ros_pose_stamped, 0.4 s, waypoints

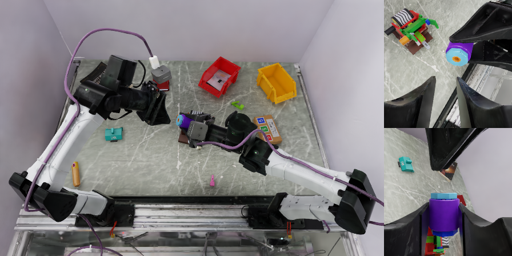R 229 29 283, 40 91 -7, 69 -26 67, 40. L 231 88 309, 27 -76 -59, -80 -51 31, 32. Camera -200 28 953, 52 -3 -85, 0 -100 3
right_pose: {position: {x: 0.2288, y: 0.0289, z: 0.2833}, orientation: {x: -0.427, y: -0.594, z: -0.668, w: 0.140}}
right_gripper: {position: 0.0397}
left_pose: {position: {x: 0.2313, y: 0.0883, z: 0.3089}, orientation: {x: 0.812, y: -0.366, z: 0.314, w: 0.330}}
left_gripper: {position: 0.0317}

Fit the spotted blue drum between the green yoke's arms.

right_pose: {position: {x: 0.2689, y: 0.0206, z: 0.2514}, orientation: {x: -0.545, y: -0.630, z: -0.551, w: 0.060}}
right_gripper: {position: 0.0000}
left_pose: {position: {x: 0.2485, y: 0.0951, z: 0.2978}, orientation: {x: 0.868, y: -0.175, z: 0.306, w: 0.350}}
left_gripper: {position: 0.0316}
